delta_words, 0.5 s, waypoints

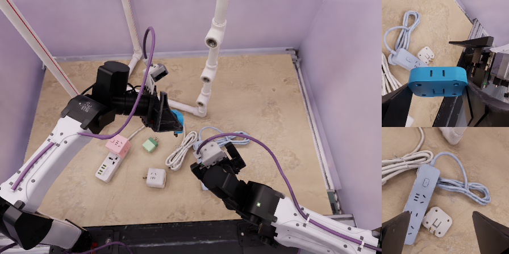R 77 742 228, -25 51 82, 84 -31 44, 81. L -45 623 299, 89 44 14, 41 -63 -66, 65. Camera 909, 0 91 41, 100 0 0

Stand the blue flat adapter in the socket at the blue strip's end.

R right 68 down 38 near 13 tipnear 39 tipleft 4 close 1 L right 36 down 75 near 48 tipaway 23 cw 8 tipleft 3 close 14
